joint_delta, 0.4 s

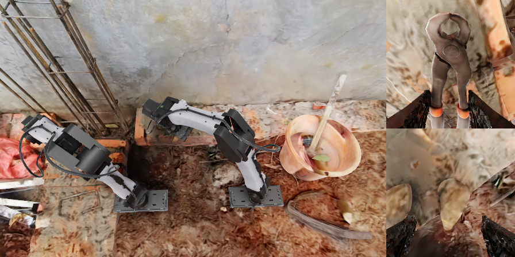R joints 56 119 97 -66 20 93, 277 69 77, 30 -18 -94, -61 -79 -4, 80. L joints 57 102 74 -63 -1 -7, 173 494 68, -1 0 -100, 89 -46 -1, 46. Camera -177 32 948, 46 -2 -89, -4 -100 0

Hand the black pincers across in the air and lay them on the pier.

R492516517463502523499 L505533486510505517454
